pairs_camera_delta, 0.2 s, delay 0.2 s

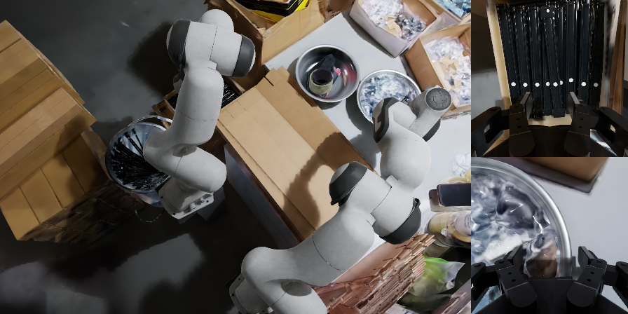R 666 -150 1264, 26 5 97, 63 75 -20, 70. L -175 -311 1469, -1 27 96, 58 78 -21, 46. Camera 1249, 0 -26 -96

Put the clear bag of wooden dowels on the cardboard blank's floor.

R: position x=+2 y=+1 z=+10 rotation rx=+0.0 ry=+0.3 rz=+0.2 grip=+1 | L: grip=+1
